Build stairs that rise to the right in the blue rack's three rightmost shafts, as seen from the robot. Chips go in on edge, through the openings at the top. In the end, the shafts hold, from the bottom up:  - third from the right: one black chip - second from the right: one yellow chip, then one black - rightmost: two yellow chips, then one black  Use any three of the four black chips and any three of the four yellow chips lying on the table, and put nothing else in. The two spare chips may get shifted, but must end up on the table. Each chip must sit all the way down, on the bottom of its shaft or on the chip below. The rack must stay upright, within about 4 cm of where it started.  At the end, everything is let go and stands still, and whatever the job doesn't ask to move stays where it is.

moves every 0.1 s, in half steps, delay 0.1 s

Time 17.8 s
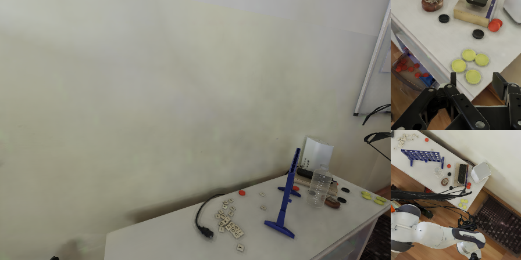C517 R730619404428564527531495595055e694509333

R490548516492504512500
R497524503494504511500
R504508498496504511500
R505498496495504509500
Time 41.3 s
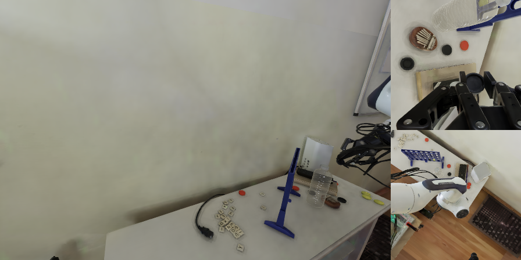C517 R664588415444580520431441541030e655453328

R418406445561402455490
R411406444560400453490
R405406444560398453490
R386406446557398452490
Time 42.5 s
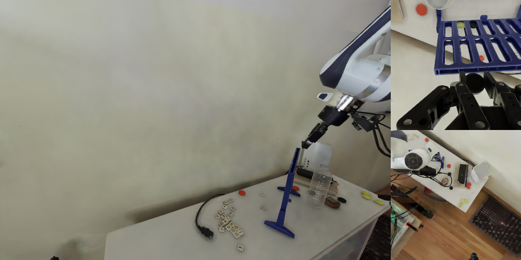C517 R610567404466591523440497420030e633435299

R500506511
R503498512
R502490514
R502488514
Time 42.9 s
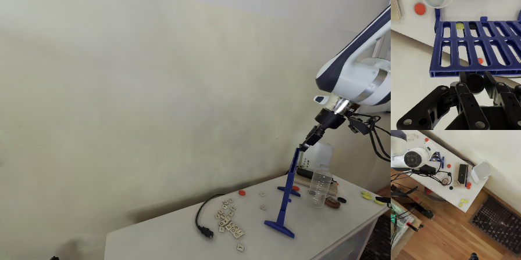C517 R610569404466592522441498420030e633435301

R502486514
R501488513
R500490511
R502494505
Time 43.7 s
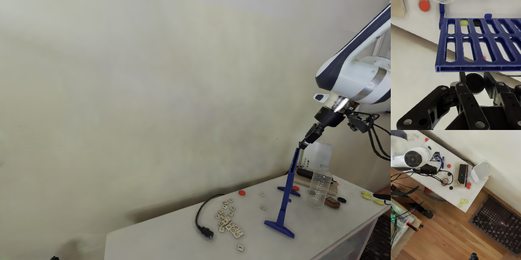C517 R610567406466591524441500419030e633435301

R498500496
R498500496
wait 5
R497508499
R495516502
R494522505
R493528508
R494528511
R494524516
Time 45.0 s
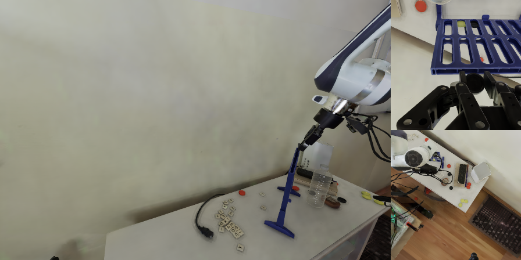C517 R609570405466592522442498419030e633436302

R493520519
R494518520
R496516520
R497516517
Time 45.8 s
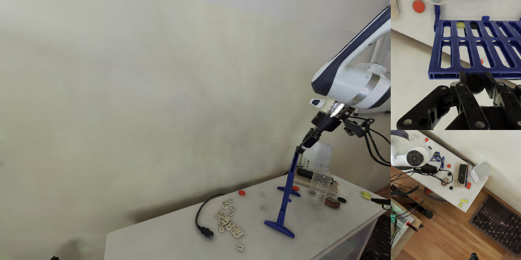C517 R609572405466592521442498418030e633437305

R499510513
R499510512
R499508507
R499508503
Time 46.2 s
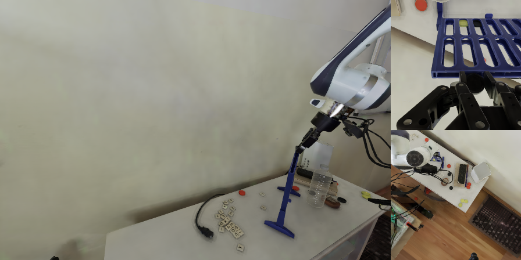C517 R609573407466591523441499419030e633437306

hold
R496496502
R497496499
R497496499
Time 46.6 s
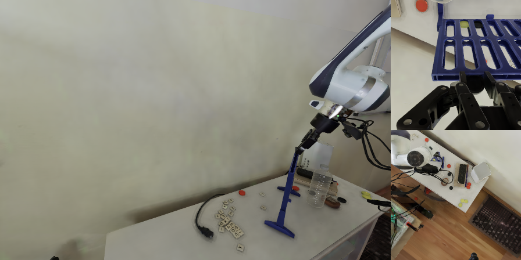C517 R608574407466591523441499419030e633437307

hold
hold
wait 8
R501498497500500500514
R501498497500500500514
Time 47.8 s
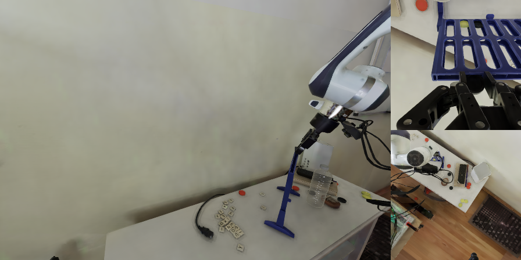C517 R608574407466591524441499419030e632437307

R501498497500500500514
R501498497500500500508
hold
hold
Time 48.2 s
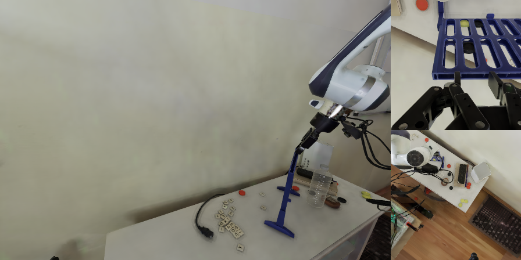C517 R608573407466591524441500419044e632437307

R511486491499500498510
R522470486499500498510
R569462469495510504508
R611460450489520509500
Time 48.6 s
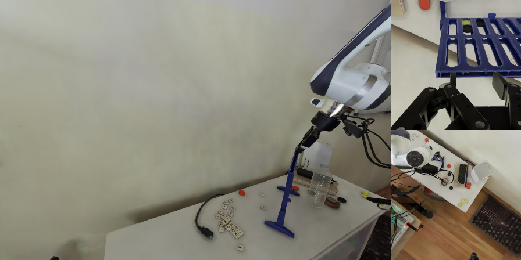C517 R611570408466591525440500420055e634436304

R653478440480540518500
R672496438472556526500
R671518442465574534500
R663532453459588540500
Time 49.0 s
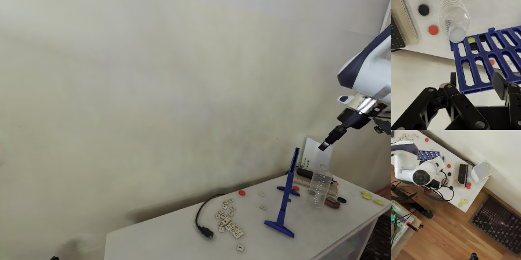C517 R636568401463589524423485438055e638435299

R644542464454596543500
R631550478451600546500
R618556493447600548500
R613558502445600549500
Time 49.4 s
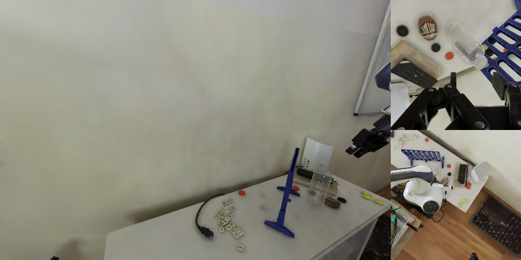C517 R657572394455585526411457489055e645436302

R608562506443600550500
R607564509442598550500
R607564509441598553500
R607566509441596553500
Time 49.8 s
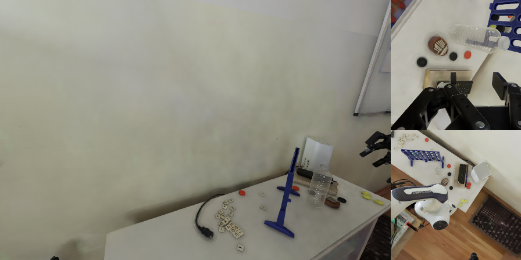C517 R673578394448581529433441545055e653441310

R609570508440596556500
R611576507440594556500
R618584508439592558500
R622590508438590561500
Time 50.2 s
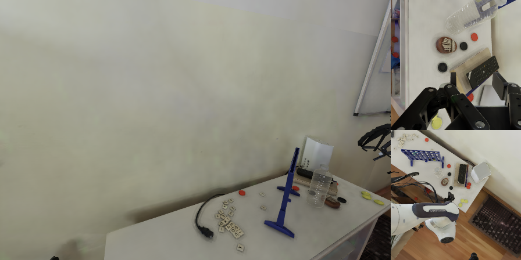C517 R689585394443575535482447583055e663450319

R634606510438586563500
R642620508439582565500
R637642513444572560500
R629660514450564555500
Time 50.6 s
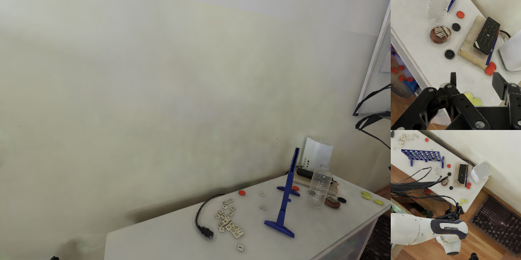C517 R709596395440568542533473590055e676465327

R590666521461546546500
R554666526471532537500
R516636530481518526500
R495604528487510519500
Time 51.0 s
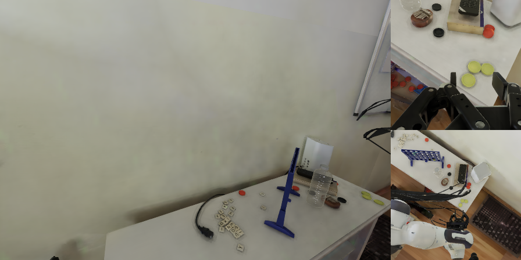C517 R721617397438564545554494584055e687484332

R492564521492504512500
R497536512493504510500
R502522504495504509500
R499518498495504509500
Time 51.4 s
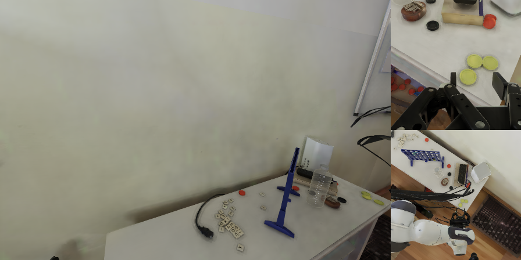C517 R720622400437563545555496583055e689492334

R498520495495504509500
R495522494495502509500
R495520494497502508500
R498516495
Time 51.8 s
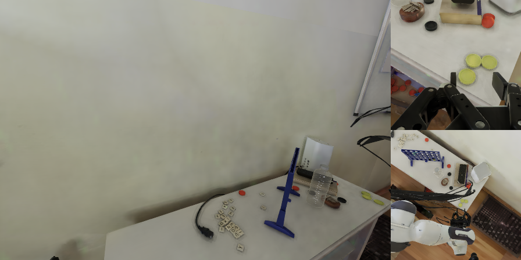C517 R720624400436562545556499583055e690494334

R500508496
hold
R499496498
R497496499
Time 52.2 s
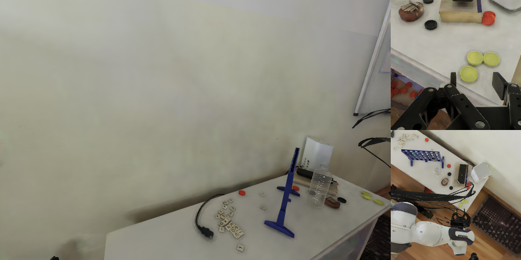C517 R720625400435561546557500582055e691496333

R497496497
R496498495
R498498496
R498498496
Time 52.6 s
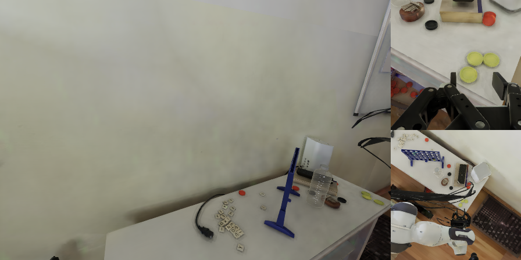C517 R720625400435561545556500583055e691496333

R497498499
R497496499
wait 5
R498500496
R498500496
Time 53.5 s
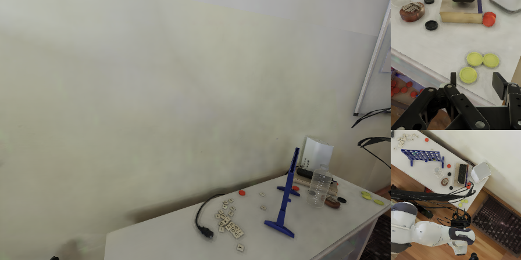C517 R720625400435561544556500583055e691496333

R498500496
hold
hold
hold
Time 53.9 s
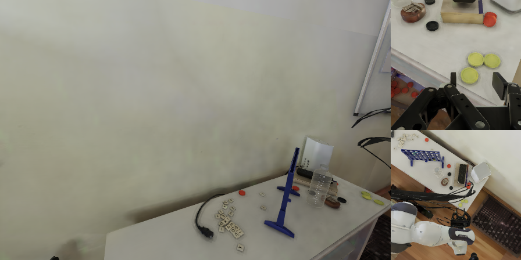C517 R719625399435561544556500583055e691495333

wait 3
R492514506
R482526513
R473538519
R468548526
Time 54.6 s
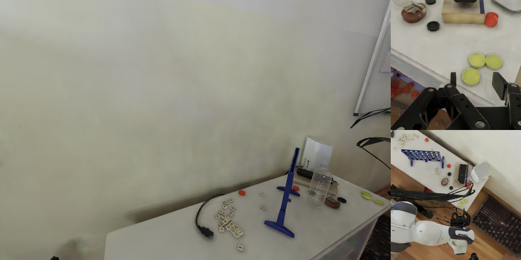C517 R717626400434562544556501583055e690495334

R472548526
R478546525
R489538520
R498532521504504498500
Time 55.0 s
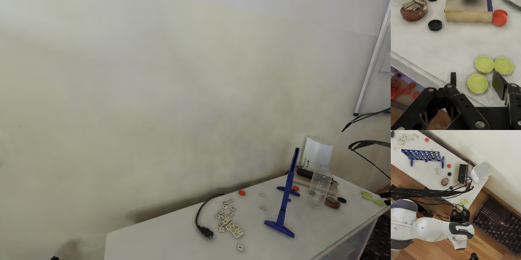C517 R712631402434563541555502584055e689497336

R504526518506504499500
R506524519506504499500
R508522518506504499500
R509522520506504499500
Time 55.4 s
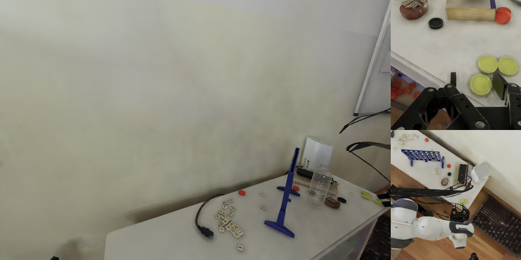C517 R711632401434563541555503584055e689498336

R509522520506504499500
R509520520506504499500
R510518522506504499500
R510518522506504499500
R510518522506504499500
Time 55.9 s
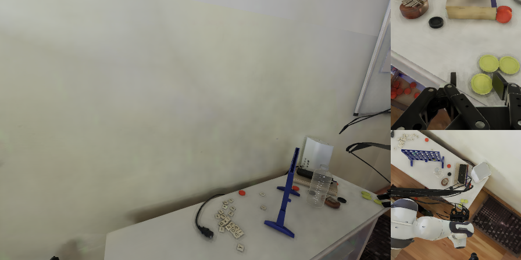C517 R711633402434563542555502583055e689499336

R510518517506504499500
R508514512
R505508506
R503502503
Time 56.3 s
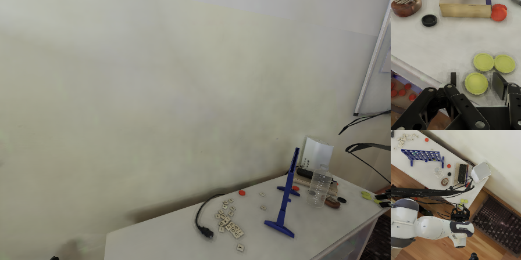C517 R712635404435562544556500583055e689501337

hold
hold
hold
hold
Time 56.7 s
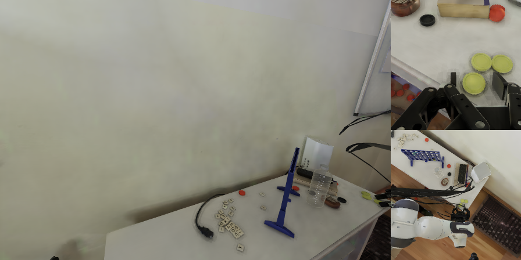C517 R713635404435562545556500583055e689501336

hold
hold
R500500496500500500460
R500500496500500500460
R500502496500500500460
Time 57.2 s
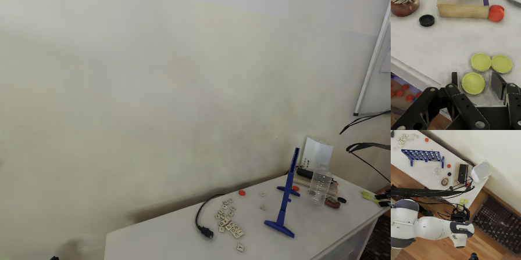C517 R713634405435562545557499582041e689501336

R496504495498498501460
R494504496497498499469
R494504496497498499470
R492484497497498499470
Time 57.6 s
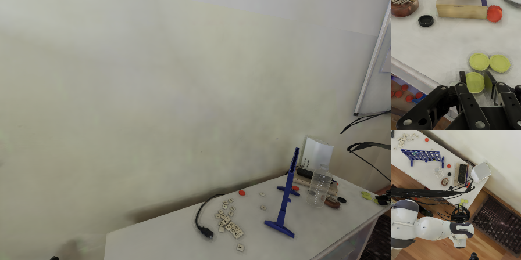C517 R713634405435561545557499582031e689499336

R489466500
R473420503506486489490
R457374506514472478490
R430334501528454465490
R407312494535442456490
R391318481542432448490
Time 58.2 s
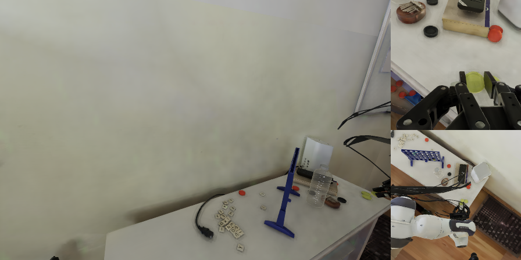C517 R708620409436564542540481590031e683488336

R379330469547424444490
R379354460550418445490
R384370456551414444490
R390386455552410446490
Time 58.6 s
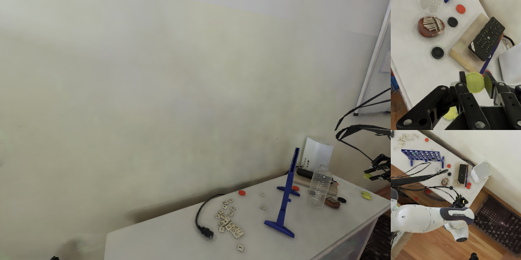C517 R693600409440572535494453588031e670466333

R395396457553408448490
R401402461554408449490
R405406464552406450490
R406408466552404450490
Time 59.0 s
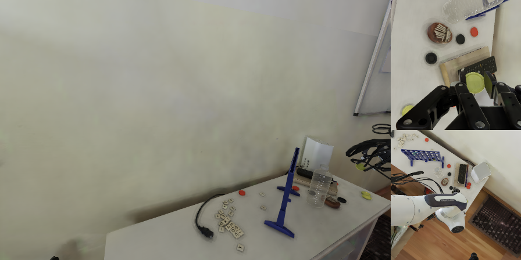C517 R679589408445579529444440558031e660453325

R404410467552402450490
R400412468553402452490
R398414469551400453490
R390414471549400454490
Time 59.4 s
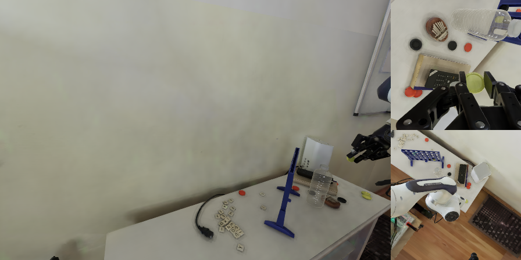C517 R665579407452584525414449506031e651444317

R385416473549398454490
R368416480547398454490
R356420486547400454490
R344432496540410458490
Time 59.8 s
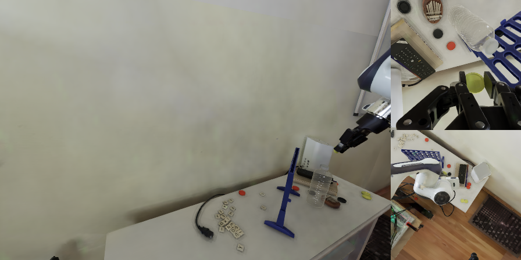C517 R646570408459588523417474451031e643438308

R341444502536418462490
R358470507526438471490
R380492512519456478490
R425508510511474486490
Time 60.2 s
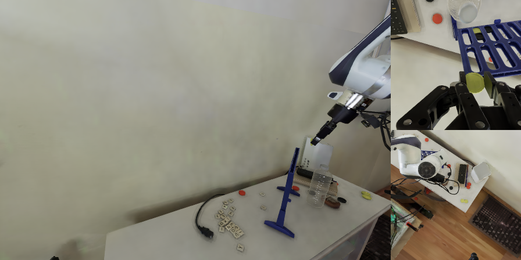C517 R621565412465591523437495423031e636436304

R458518510506486493490
R487516506502494495490
R500508504
R502496505
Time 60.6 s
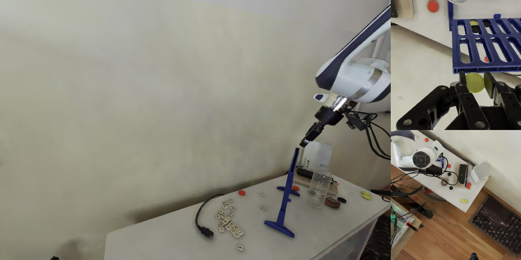C517 R615568412466591523440498420031e634437306

R501490506
R501488506
R500488504
R502490504
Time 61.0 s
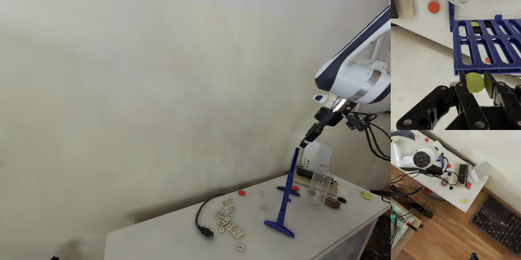C517 R615568413467591523440499420031e634437306

R500492500
R501494497
R501496497
R503496497
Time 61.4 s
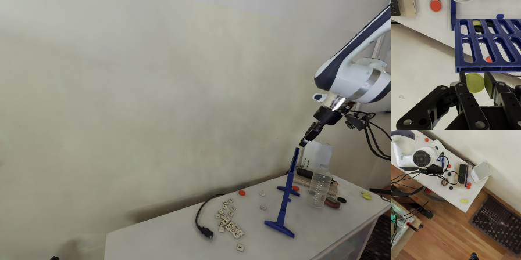C517 R615568413467591524441500419031e634437306

R503496497
R503496497
R500496496
R500498496
R499500494
R499500494
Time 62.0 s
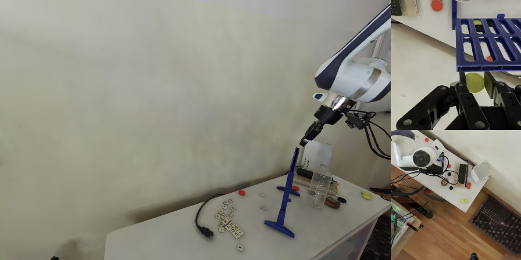C517 R615567413467591524441500419031e634437306

R499502494
R499502494
R499502494
R499500494
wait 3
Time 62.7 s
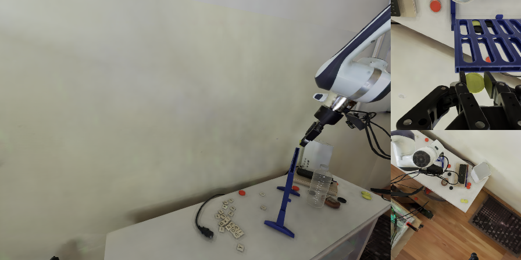C517 R615567413467591523441499419031e634437306

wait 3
R496508506501498502490
R493514510
R492522512
R491528513
R490530516
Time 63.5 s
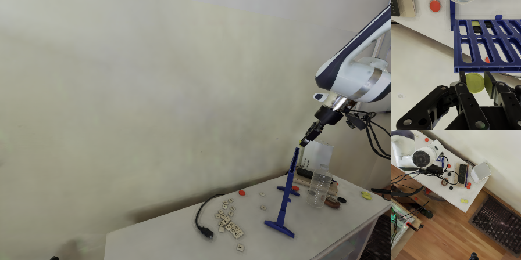C517 R615568412467592523442499419031e634437306

R487528519
R488526523
R489522525
R491520528
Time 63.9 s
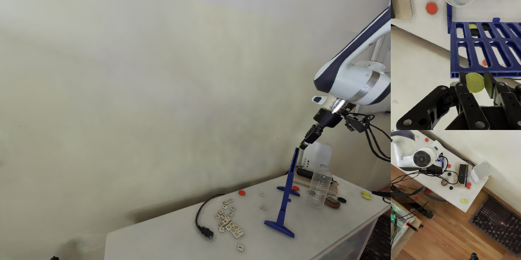C517 R614570411467592521442498418031e634438307

R493520527
R493518529505502502490
R493514529505502502490
R492512530505502502490
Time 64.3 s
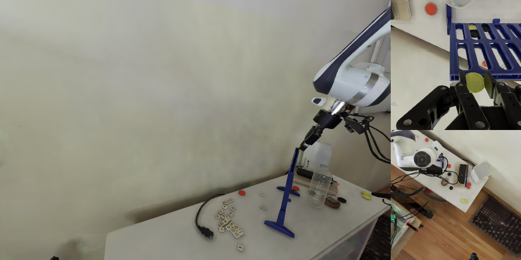C517 R614572411467592521443498418031e634438308

R492510530507502501490
R492510530507502501490
R491512524
R494510516
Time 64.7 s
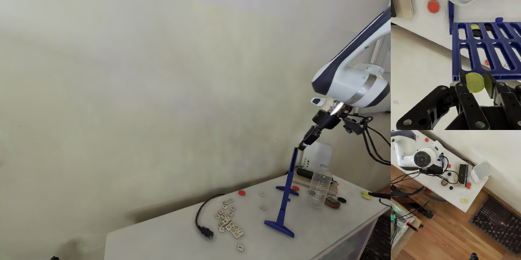C517 R614572413467591523442500419031e634439310

R498506510
R500500504
hold
R501496497
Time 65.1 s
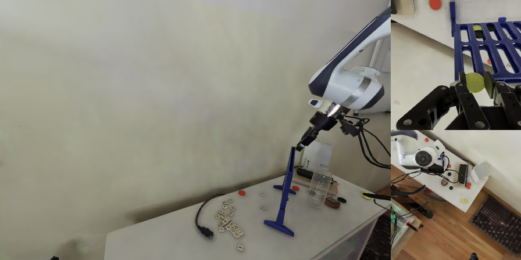C517 R613573415466591524442500419031e634440312

R501496497
R503496497
R503496497
R502496495
R502496495
R502496495
R500496496
R500496496
R500498496
R500498496
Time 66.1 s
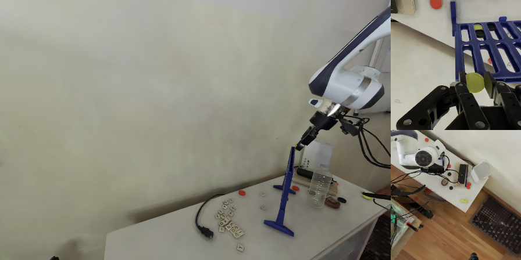C517 R613573415466591524442500419031e634439312

R501500493
R501500493
R501502493
R500502496
hold
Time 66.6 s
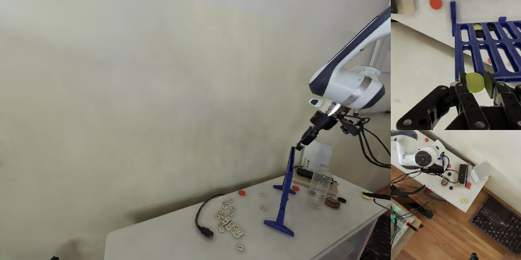C517 R613573415466591524442500419031e634439311

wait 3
R500492500
R502484499
R505474496
R507468492
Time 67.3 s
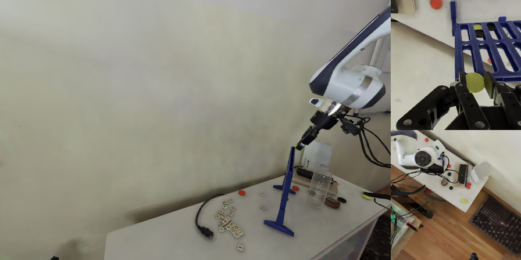C517 R613572415466591525442501419031e634439310

R510470489
R512474488
R512484488
R508492490
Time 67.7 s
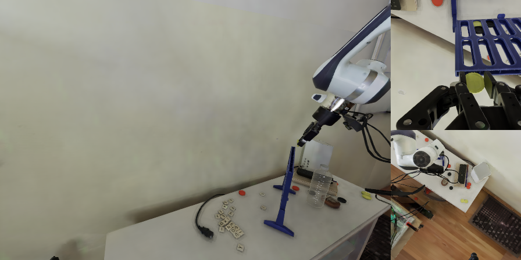C517 R614567414466590526442501418031e634437307

R507498492
R506502495
R506502495
R507502497
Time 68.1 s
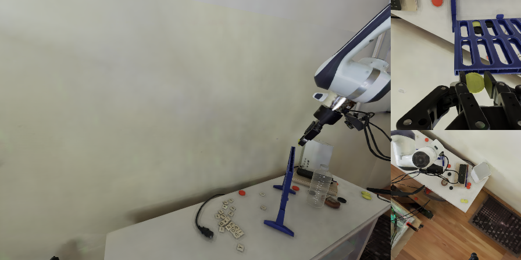C517 R614567414466590525442501418031e634437306

R505502498
hold
hold
R496498502
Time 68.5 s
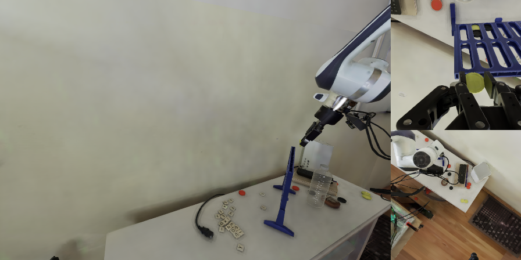C517 R616567413466591524442500419031e635437306

R496498502
R497498503
hold
hold
